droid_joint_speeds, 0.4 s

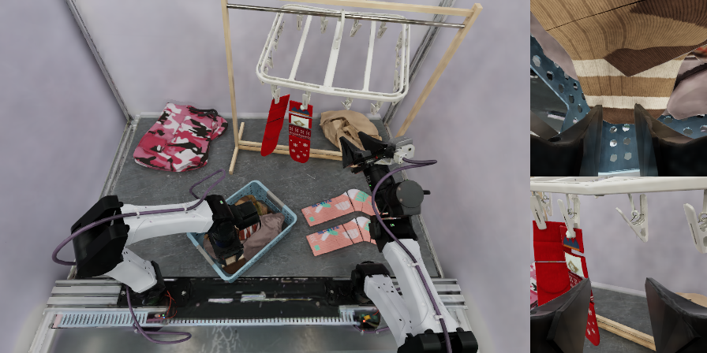R joints 2 38 30 33 -16 7, 292 -240 371, 86 32 39, 34 -94 0, 49. L joints -62 85 53 -58 -4 -85, 87 86 58, 5 4 -100, 38 -92 -2, 27. Camera -193 1 891, 57 -2 -82, -1 -100 2

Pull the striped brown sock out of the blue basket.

[0.00, 0.00, 0.00, 0.00, 0.00, 0.00, 0.42, -0.02, 0.00, 0.00, 0.00, -0.01, -0.02, 0.87]
